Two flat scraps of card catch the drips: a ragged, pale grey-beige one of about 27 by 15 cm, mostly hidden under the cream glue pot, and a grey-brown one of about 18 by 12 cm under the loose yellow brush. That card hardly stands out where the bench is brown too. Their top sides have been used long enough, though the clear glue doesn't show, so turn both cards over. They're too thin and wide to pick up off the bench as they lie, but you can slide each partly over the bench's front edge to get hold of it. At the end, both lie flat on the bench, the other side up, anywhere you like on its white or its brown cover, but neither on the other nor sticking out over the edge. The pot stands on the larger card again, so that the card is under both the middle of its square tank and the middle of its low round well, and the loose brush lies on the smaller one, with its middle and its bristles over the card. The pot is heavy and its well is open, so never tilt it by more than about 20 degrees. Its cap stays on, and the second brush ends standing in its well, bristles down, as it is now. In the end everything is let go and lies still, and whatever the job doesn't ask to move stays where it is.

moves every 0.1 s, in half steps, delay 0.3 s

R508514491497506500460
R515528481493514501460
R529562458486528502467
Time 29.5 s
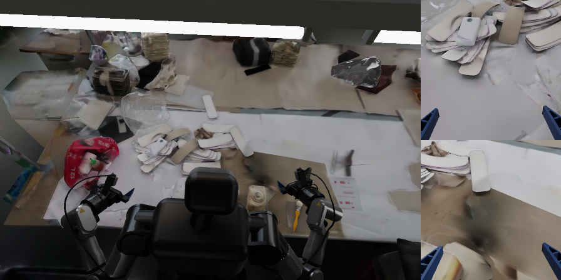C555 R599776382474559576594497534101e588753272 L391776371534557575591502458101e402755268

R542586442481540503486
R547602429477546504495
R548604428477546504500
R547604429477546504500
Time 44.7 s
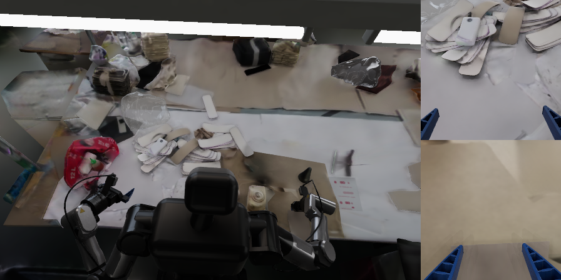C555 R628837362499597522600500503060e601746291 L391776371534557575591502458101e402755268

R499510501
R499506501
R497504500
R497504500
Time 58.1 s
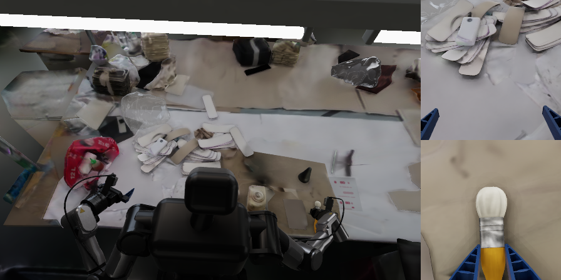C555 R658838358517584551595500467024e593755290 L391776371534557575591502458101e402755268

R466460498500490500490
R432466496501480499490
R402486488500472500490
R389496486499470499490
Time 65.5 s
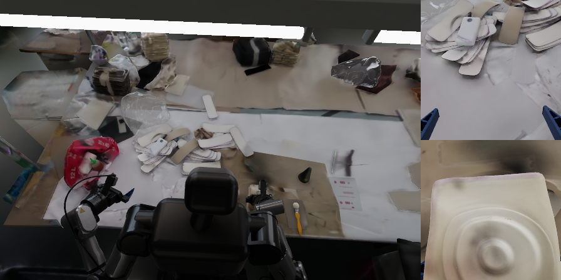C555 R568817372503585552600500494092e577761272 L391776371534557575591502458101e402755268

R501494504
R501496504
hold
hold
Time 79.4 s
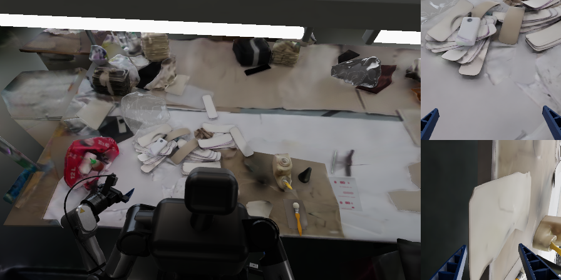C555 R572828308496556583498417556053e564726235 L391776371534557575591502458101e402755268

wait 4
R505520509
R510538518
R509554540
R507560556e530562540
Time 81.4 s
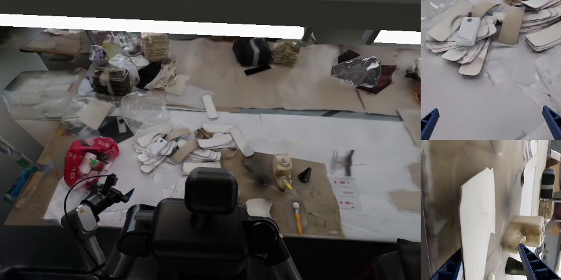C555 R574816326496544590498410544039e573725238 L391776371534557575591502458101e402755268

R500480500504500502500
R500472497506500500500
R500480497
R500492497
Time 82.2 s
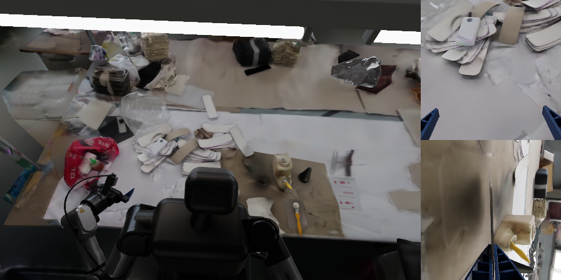C555 R574811325496541591498409541002e574722238 L391776371534557575591502458101e402755268

R500494503505506514499
R499490508507512529499
R500482518515522559499
R500470527521530583499
R499474533518530596499
R498478534515530604499
R499482538511528608499
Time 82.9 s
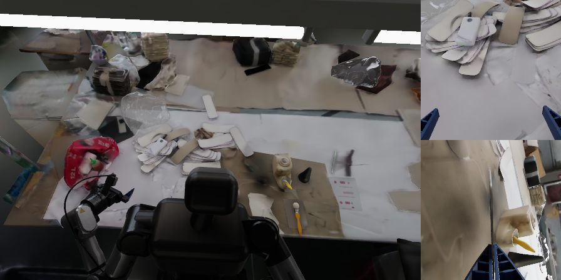C555 R575807329496530595542414528002e577724240 L391776371534557575591502458101e402755268

R498486540508526611499
R496490541506526609499
R496496538503526609499
R498504540499526610499
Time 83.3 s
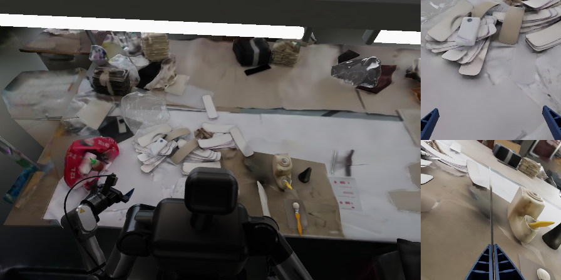C555 R576803336499520598596471507002e584727246 L391776371534557575591502458101e402755268

R498508540496524610499
R496514535495526609499
R497520527491528607499
R496526517484532602499
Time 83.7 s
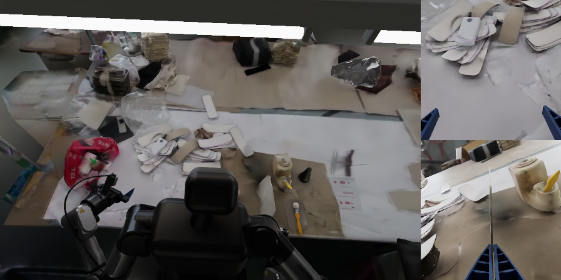C555 R576804343503521598585551486002e591728252 L391776371534557575591502458101e402755268

R495530510477534595499
R494526505480526571499e511486506
R497520503487516549499e508492506
R501520499493508522499
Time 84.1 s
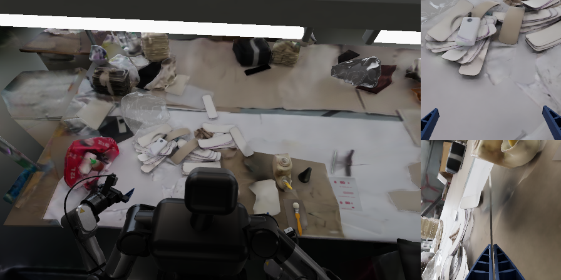C555 R576810346506536593520591463002e596727256 L391776371534557575591502458101e402755268

R500522500496502504499
R499532496493500501540
R498542491490500501540
R500560484484500500530
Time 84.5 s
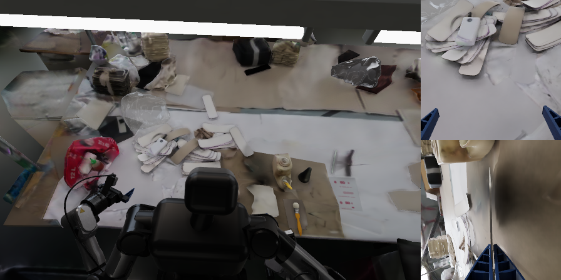C555 R576814346504543590498590457002e597727257 L391776371534557575591502458101e402755268

R498572480480500502511
R497566473480500502500
R496552469480500502500
R497522454487500501500
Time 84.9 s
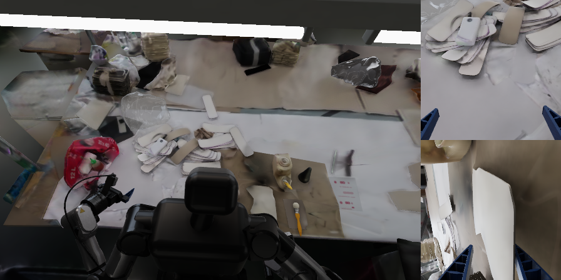C555 R576826343504553585498585447041e596730257 L391776371534557575591502458101e402755268

R496494445
R496476450
R496464466
R500474484
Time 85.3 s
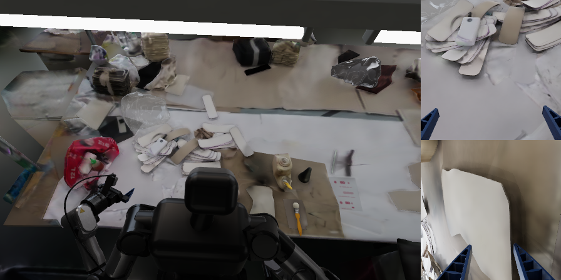C555 R576831335504560580498580440042e595729257 L391776371534557575591502458101e402755268

R501494492
hold
hold
hold
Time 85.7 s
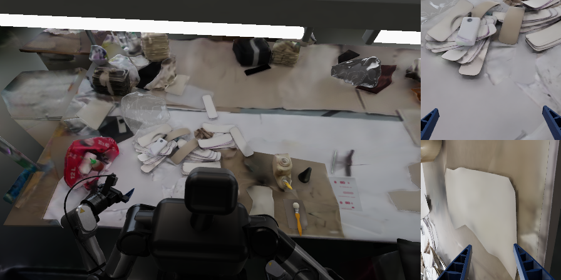C555 R575826331504560580497580440042e596724255 L391776371534557575591502458101e402755268

R498494515503490495540
R498488531505482488540
R498474574507460472540
R495464606511440461526
R499452632517430456514
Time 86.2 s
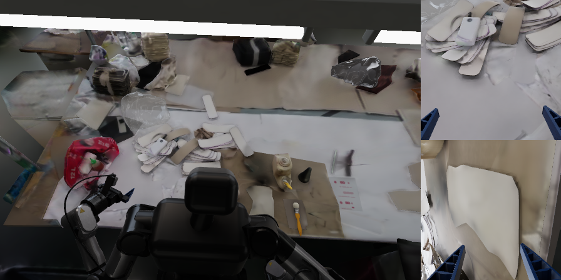C555 R575825333501559581505580441075e598723258 L391776371534557575591502458101e402755268

R499450635517426453500
R509448634514428450500
R519446633513434451500
R533444631509448450500e525470574
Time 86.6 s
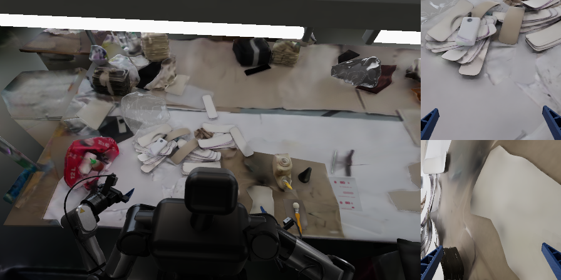C555 R574817356480556581554575462100e607720271 L391776371534557575591502458101e402755268

R543442633505462448500e506502534
R550438629504470451500
R559432630506470452500
R562438627503468449500e508488584
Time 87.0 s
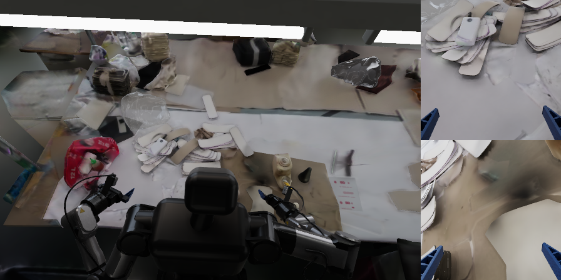C555 R580808380470563572587550492101e613714288 L391776371534557575591502458101e402755268

R566440629505468448500e497526566
R561462620498482464500
R568484613492492470500
R571518598486508481500
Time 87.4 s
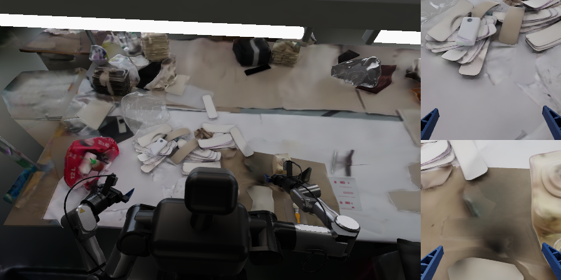C555 R593798404479572566598515514101e614715302 L391776371534557575591502458101e402755268

R573542588481524490500
R553542563482522495500
R531524547487514498500
R517508525494506500500
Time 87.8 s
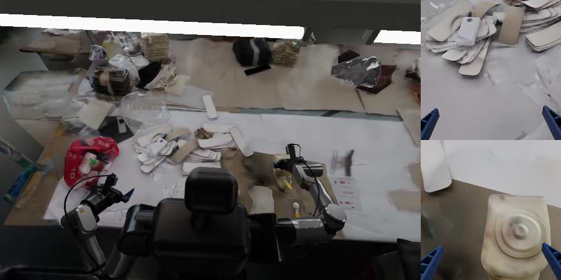C555 R610802422494582557600501509101e609724318 L391776371534557575591502458101e402755268

R502500511
hold
hold
hold
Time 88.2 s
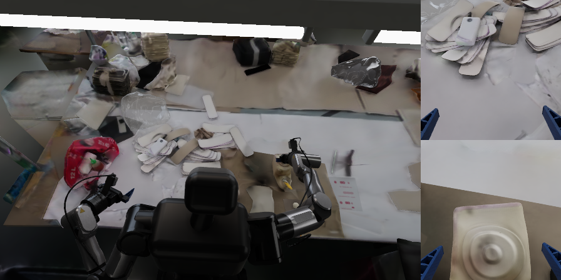C555 R614805428499585553600500503101e603729329 L391776371534557575591502458101e402755268

hold
R497520500
R496540501
R496562496
R499574490
R499570487
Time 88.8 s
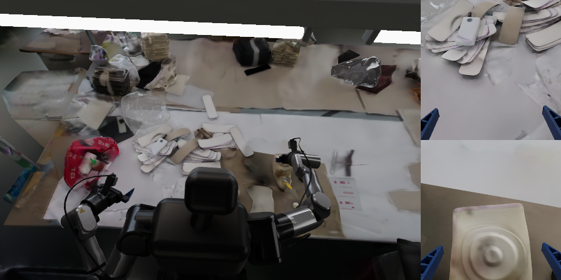C555 R613809428498585553600500503101e602731330 L391776371534557575591502458101e402755268

R499560487
R500532494
R502512496
hold
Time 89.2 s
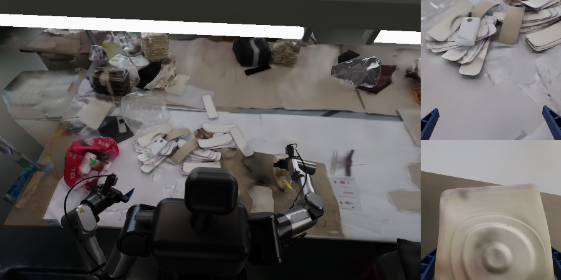C555 R613822427498585553600500503101e598736331 L391776371534557575591502458101e402755268

hold
hold
R500500500500498500460
R500500500500498500460
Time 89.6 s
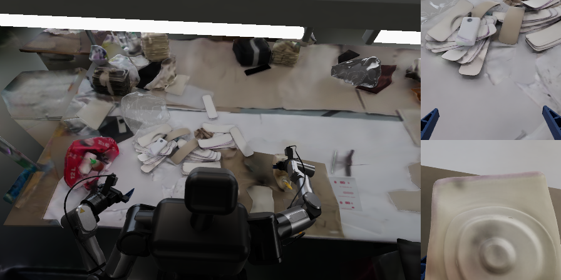C555 R613823426498585553600500503101e597738332 L391776371534557575591502458101e402755268

R499500501500500500460
R499500501500500500460
R499500501500500500460
R499488501
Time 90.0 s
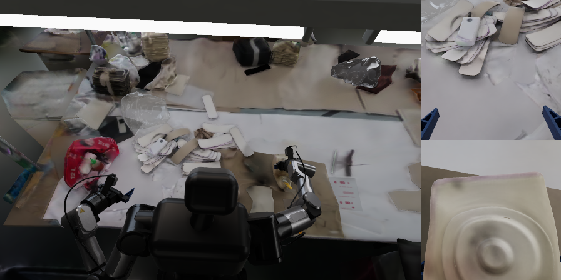C555 R614823426498585553600500503092e597738332 L391776371534557575591502458101e402755268

R499476501
R491462487
R485454474
R461472444501502499490
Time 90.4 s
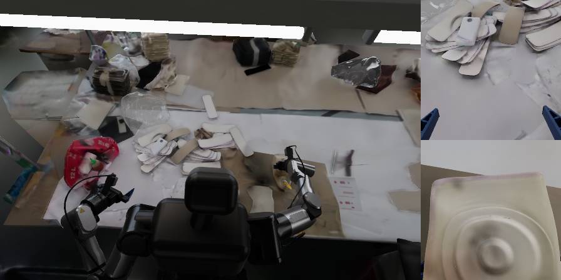C555 R612822426497585552600501503092e599736329 L391776371534557575591502458101e402755268

R442490423501504499490
R429500408499502499490
R430500407499502499490
R432494411501502499490e513502427
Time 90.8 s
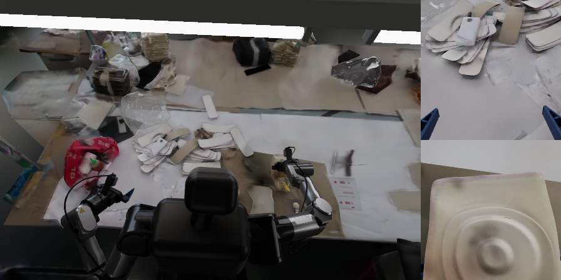C555 R605816416500585553600501499092e606732319 L391776371534557575591502458101e402755268

R432496411501504499490e504514427
R430498412
R429498414501504501490
R447510435e478544436
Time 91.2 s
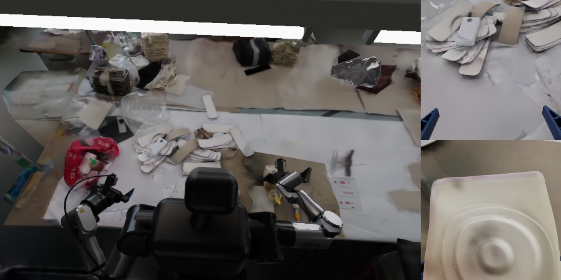C555 R591817398503585553600499496092e609732305 L391776371534557575591502458101e402755268

R460524455e468558446
R486524481
R495520497
R502510506
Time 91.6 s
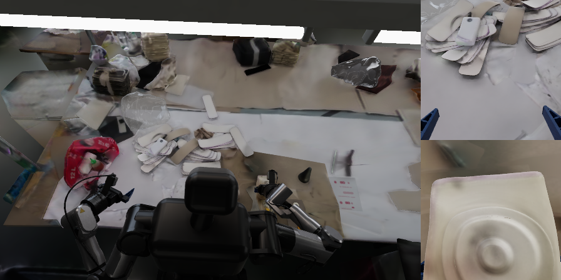C555 R580819384503585553600500494092e607737294 L391776371534557575591502458101e402755268

R500506506e484522491
R500500506e486520491
hold
hold
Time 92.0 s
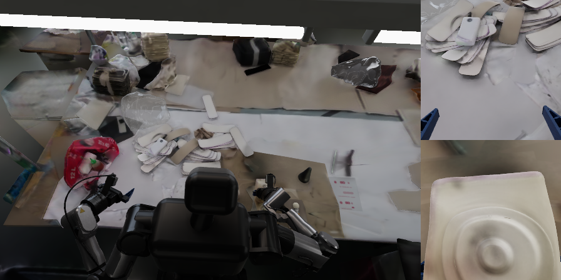C555 R579822383503585553600499495092e604741291 L391776371534557575591502458101e402755268

hold
hold
R500500503500502500514
R500500503500502500510
R501500501500502500509
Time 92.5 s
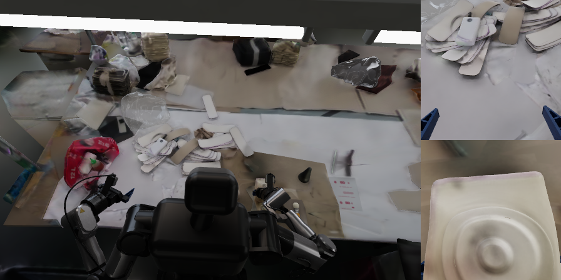C555 R579823383503585553600500494092e603743290 L391776371534557575591502458101e402755268

hold
hold
hold
hold
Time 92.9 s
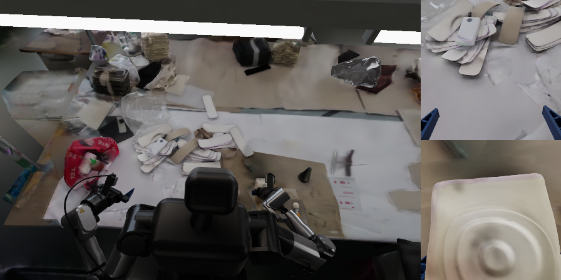C555 R579822383503585553600500493100e603743290 L391776371534557575591502458101e402755268

R500484500
R499470499
R499440499
R499422496
R500410500e516468494
R501410499e512474492
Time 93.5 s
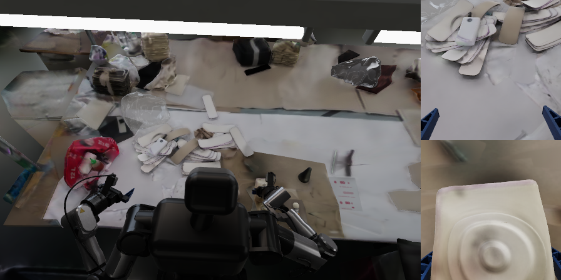C555 R579817383504585553600500492101e604741290 L391776371534557575591502458101e402755268

R500430500
R500452500
R500478497
R500492500
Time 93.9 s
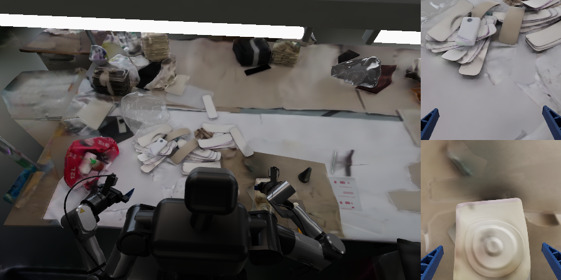C555 R579800383504585553600500493101e607735290 L391776371534557575591502458101e402755268

hold
hold
hold
hold
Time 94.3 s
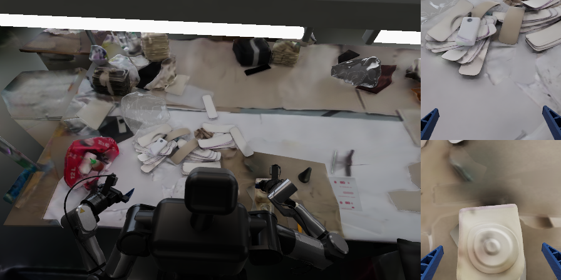C555 R579797383504585553600500493101e608733290 L391776371534557575591502458101e402755268

hold
hold
hold
hold
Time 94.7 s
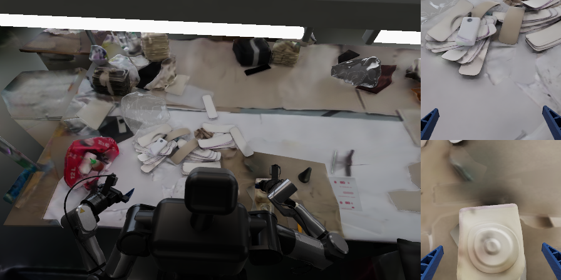C555 R579797382504585553600500493101e608733290 L391776371534557575591502458101e402755268

hold
hold
hold
hold
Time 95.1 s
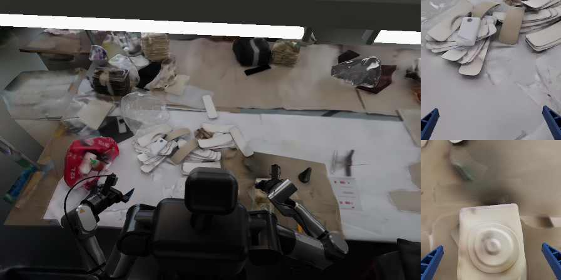C555 R579797382504585553600500493101e608733290 L391776371534557575591502458101e402755268

hold
hold
hold
hold
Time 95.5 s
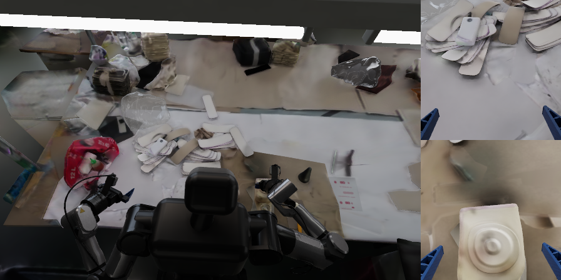C555 R579797382504585553600500493101e608733290 L391776371534557575591502458101e402755268

done
